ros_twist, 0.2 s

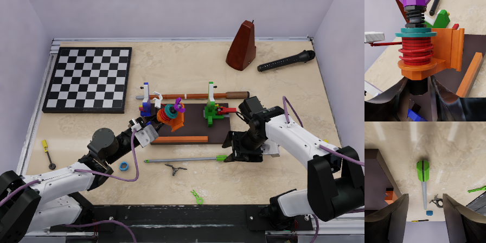R 199 -156 60, -1 23 -97, -100 -3 1, 47. L 266 66 173, 61 -79 1, -70 -55 -46, 25. Camera -165 -13 957, 48 1 -88, 0 -100 -1

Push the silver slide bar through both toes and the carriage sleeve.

right_twist: {linear: {x: 0.001, y: 0.010, z: -0.048}, angular: {x: 0.02, y: -0.02, z: -0.03}}
right_gripper: {position: 0.046}
left_twist: {linear: {x: 0.000, y: 0.000, z: 0.000}, angular: {x: 0.00, y: 0.00, z: 0.00}}
left_gripper: {position: 0.013}
